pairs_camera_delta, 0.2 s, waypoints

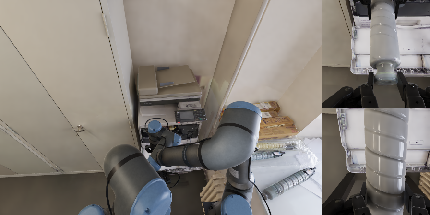R -34 316 1040, 1 69 72, 99 -8 6, 49. L -19 420 931, -7 -2 100, 99 -8 7, 35. Camera 983, 0 -69 -72

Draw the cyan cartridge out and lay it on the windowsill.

R: position x=+2 y=+12 z=-11 grip=-40 | L: position x=+2 y=+13 z=-12 rotation rx=-0.1 ry=+0.0 rz=+0.1 grip=-35
